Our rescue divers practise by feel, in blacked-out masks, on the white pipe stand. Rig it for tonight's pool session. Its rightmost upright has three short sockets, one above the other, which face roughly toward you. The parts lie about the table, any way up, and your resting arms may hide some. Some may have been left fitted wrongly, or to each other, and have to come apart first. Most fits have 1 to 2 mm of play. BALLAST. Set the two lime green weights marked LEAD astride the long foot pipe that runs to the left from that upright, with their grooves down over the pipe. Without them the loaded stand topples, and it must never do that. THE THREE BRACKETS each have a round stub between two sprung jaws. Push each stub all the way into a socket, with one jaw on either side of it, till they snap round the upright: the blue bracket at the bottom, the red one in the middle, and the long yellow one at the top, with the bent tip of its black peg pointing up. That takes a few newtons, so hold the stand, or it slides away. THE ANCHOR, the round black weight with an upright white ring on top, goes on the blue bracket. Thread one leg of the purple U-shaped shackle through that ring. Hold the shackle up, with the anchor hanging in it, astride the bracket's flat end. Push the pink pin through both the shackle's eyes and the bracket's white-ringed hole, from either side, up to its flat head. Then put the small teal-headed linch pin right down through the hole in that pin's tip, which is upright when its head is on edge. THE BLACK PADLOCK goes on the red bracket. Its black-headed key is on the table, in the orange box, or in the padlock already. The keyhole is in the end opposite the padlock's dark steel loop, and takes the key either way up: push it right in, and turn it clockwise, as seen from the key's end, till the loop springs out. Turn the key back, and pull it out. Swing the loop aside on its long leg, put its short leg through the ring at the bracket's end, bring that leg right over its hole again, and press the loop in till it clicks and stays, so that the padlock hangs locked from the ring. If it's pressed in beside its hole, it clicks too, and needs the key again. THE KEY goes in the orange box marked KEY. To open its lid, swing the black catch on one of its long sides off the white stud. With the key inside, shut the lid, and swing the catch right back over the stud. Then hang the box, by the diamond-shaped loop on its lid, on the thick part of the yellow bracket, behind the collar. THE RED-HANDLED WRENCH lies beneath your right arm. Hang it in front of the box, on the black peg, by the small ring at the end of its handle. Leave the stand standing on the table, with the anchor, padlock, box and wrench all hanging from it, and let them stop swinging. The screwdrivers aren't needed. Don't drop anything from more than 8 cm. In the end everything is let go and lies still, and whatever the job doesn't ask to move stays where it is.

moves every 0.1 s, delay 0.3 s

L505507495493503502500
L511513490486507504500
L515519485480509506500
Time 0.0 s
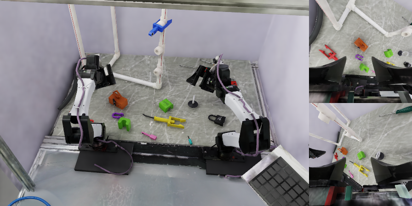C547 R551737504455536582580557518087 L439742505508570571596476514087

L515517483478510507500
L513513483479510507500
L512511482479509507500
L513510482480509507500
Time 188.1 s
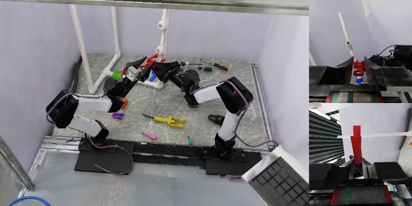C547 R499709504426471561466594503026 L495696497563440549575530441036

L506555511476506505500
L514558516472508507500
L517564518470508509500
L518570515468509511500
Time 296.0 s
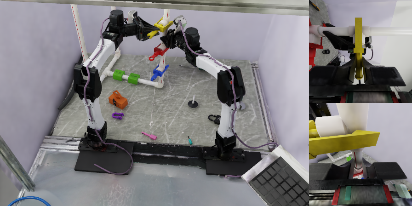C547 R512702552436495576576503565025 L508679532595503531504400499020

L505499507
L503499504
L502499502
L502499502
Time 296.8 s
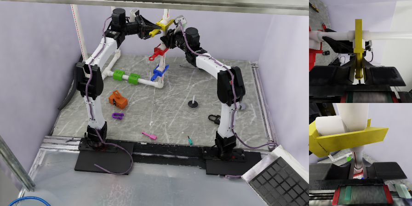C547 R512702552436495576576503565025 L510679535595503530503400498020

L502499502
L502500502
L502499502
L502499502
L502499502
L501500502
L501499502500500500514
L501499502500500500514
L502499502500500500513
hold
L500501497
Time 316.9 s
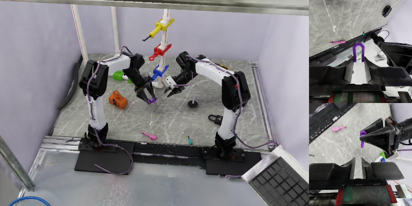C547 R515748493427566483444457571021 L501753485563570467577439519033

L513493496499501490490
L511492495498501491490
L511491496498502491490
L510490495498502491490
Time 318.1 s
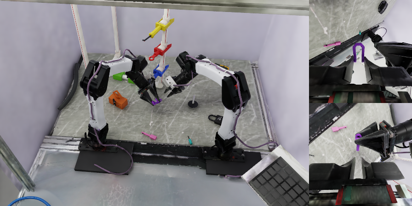C547 R515748493427566483444457571021 L505752484569563464572433519033

hold
R494506498499502501500
R490511497498504501500
R489513496498504501500
R490516493497504500500
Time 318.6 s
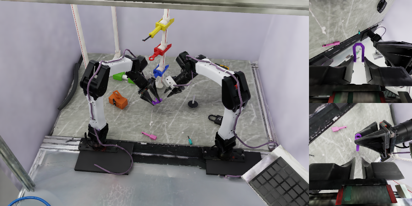C547 R515748493427566483444457571021 L505752483569563464571432519033

R489514493497502500500
R490513494
R492512495
R493514493
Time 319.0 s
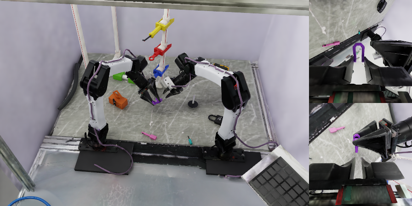C547 R512750493425565485447457573021 L505752483569563464571432519033

R493516493498501498500
R492517492498501498500
R493517493498501498500
R495515494498502497500
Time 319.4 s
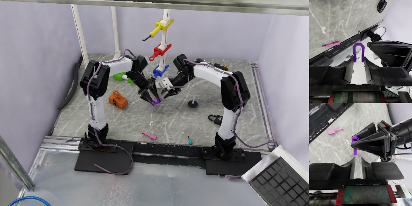C547 R510751493424564485448456573021 L505752483569563464571432519033

R498514496498502497500
R499513496498501497500
R499514496499501497500
R499514496499501497500
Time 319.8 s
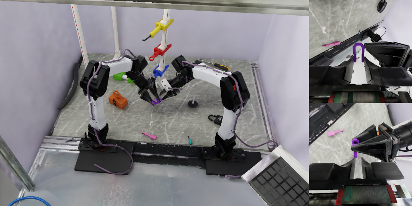C547 R508752492424563485449456574021 L505752483569563464572433519033

R500514496499501497500
R500512496499501496500 L501498500
R502510496498501496500 L502497500
R502508496498500497500 L503496501
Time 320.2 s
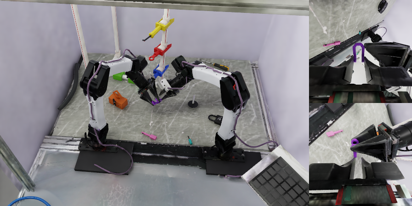C547 R508753493423563485449455574021 L505753483568565464573434519033

R502504497 L504496501
R502500499 L503497501
R502497501
R502496501
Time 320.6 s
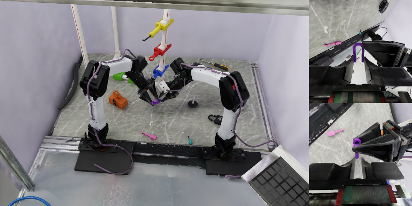C547 R508756491426565484448458575021 L505752483568564465572433518033

R501496501
R501496502
R501496502
R500496502
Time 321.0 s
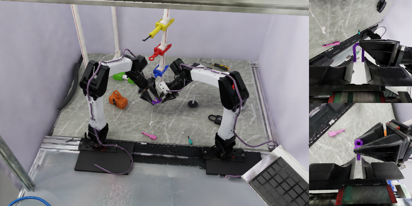C547 R508756491426565484448459575021 L505752483569563465571432518033

R499496501
R499496501
R499496501
R499496501
R499496501
R499496501
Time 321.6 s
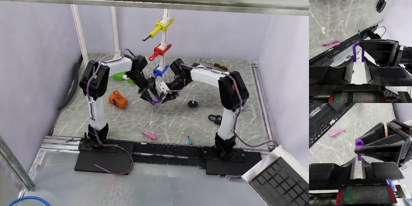C547 R508756491426565484448460575021 L505751484569563465571432518033

R499496501
R499496501
R499496501
R499496501
R499496501501500501479
R499496501501500501479
R500497500500500500488
R500499499500500500491 L499502501
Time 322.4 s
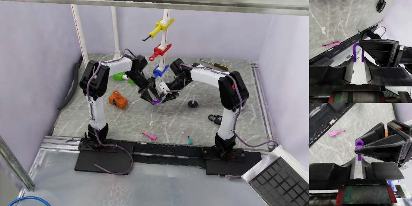C547 R508756491426565484447458574013 L505751483569563465571432518033

R500499499500500500491 L499502501
R500499499500500500491 L499502500
L499502501
L499502501
L499502500
L499502500
L499502501
L499502500
L499502500
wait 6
L499502500500499501514
L499502500500499501510
L499502500500499501509
R499502501
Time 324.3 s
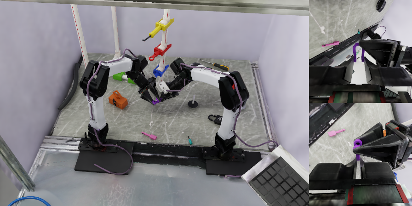C547 R508756491426565484448459575010 L506751483569563464571432517033

R498505502
R498505502 L499502500
R499505502 L499502499
R499505502
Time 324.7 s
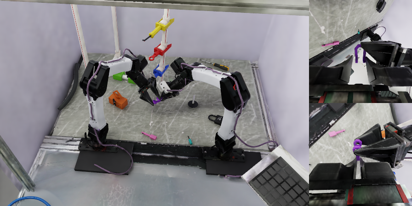C547 R508754491425565485448458574010 L506751483569563464571432519043

R499504502
R498503502
R498502502
R499501502
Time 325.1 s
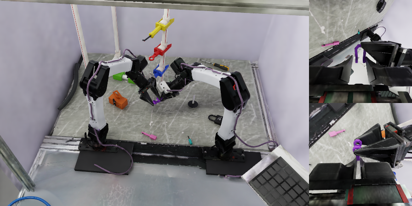C547 R508755491426565484448458574010 L506752483569563465571432519043

R499500502 L500498499
L500497499
L500497499
L501497499
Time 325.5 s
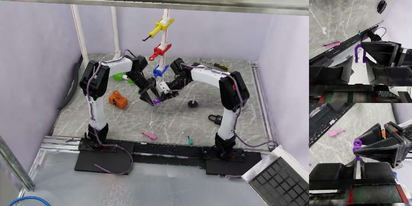C547 R508755491426565484448459575010 L505752484569564465572433518043

L501497500
L501497500
L501497500
R513496507499506497492 L492489504500501499506
R527492513498511493492 L483480509500501499506
R531491514497513492492 L480477511501501499505
R545494513494517487492 L474480502503505500500
R558501509491521482491 L468488489504509504500
R556504504491520482491 L469495483502510506500
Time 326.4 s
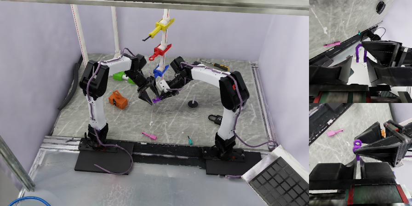C547 R508751495424564488451455575010 L504748487571563468570430517049

R557501505492520482491 L474498476507514505500
R552497500492519483492 L481500473512518503500
R542497497493515486492 L488500477512516501500
R547500498493517485492 L488505474512519502500
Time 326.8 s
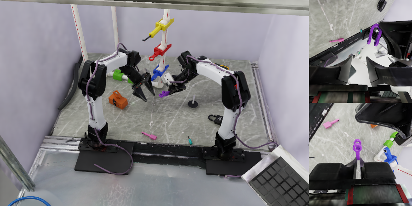C547 R522751501431572497460465585010 L496747484566566464574433512049

R551502498492519484492 L487511472512520503500
R543502496493516486492 L488512478509517503500
R546502498492517486492 L487512478510518502500
R548504497492518485492 L487512480511520502500
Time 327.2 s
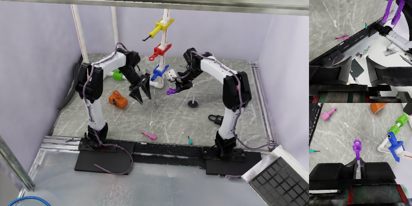C547 R532751503438579502469474591010 L492747478559572464575434491049

R541504495492515487492 L489511483509517502500
R546508496491517485492 L489511482510519502500
R547511496490518484492 L488512483510520502500
R540511495491515486492 L490511486508517501500
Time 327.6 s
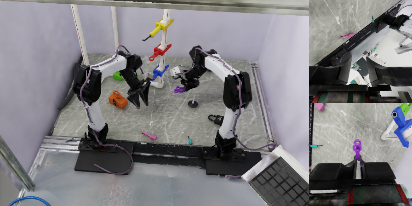C547 R543750506446584508481479596010 L489750472551577462574438473049

R544516496490517485492 L490512486509519502500
R546520496488518484492 L489513487510520502500
R539518495489516486492 L491511489508517502500
R543521496489517485492 L492511490509519501500
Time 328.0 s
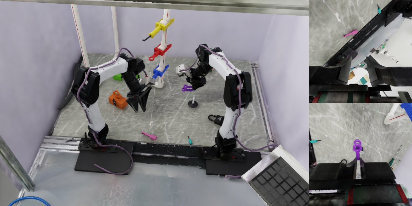C547 R552751508455589511493484598010 L486753468543581461569442456049

R544522496489518485492 L492512492509520501500
R539519495490515486492 L493511493508517501500
R540527495489516486492 L494512493508518501500
R538532495490515486492 L495512495509519501500
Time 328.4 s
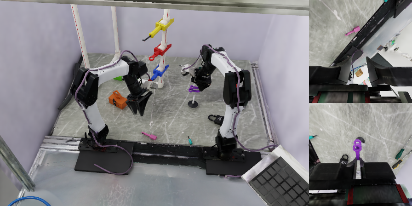C547 R562756510465593511506490599010 L483756465535586462562448441049

R534532494491514487492 L497511496509518500500
R524541493492511489492 L498512497509519500500
R513548490493507491492 L499512499509518500500
R504554489494504493492 L500512500509518500500
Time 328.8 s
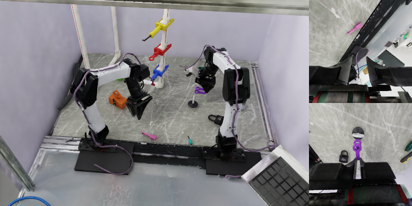C547 R571762512474596510518495598010 L481759462527589463552454428049

R504541490495503494492 L502514500510521500500
R503526491496502495492 L503515501511524500500
R504513492497501495492 L506517501512526500500
R505509489497501495492 L508518502512527500500
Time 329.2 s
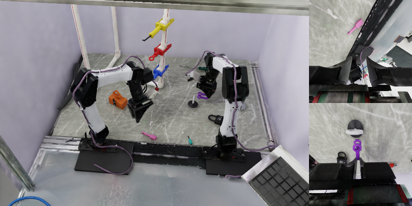C547 R573774512478597507523498597010 L480761461520592465539460417049

R505509486495501495492 L511520503512527501500
R505509484495501495492 L513521504512527501500
R505508485495501496492 L516523503512527501500
R504505488496501497492 L518523503512527501500
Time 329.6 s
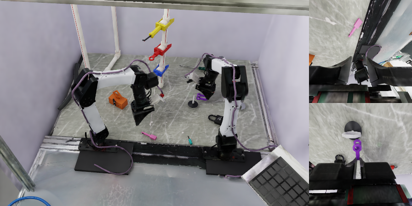C547 R573775513479597510524496597010 L481764460512595472517470406049

R503501493498501498492 L522523502512527501500
R501499496 L524523501512527501500
R500499498 L527522500511526500500
R499498499 L527519500511524499500
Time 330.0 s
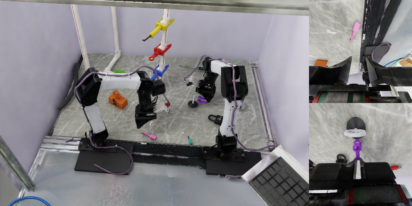C547 R574778510482598507525498597010 L485769460504598480492480402049

R499498499 L526515500509520498500
R499498499 L525512501508516497500
L523510501507513497500
L522508501506511497500
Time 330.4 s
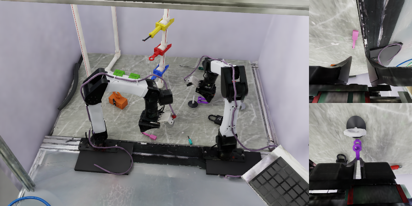C547 R574778510483598506525498597010 L491774458499599489469489406049

L521507500505510498500
L520506500504509498500
L521506500504509497500
L521505499504509497500
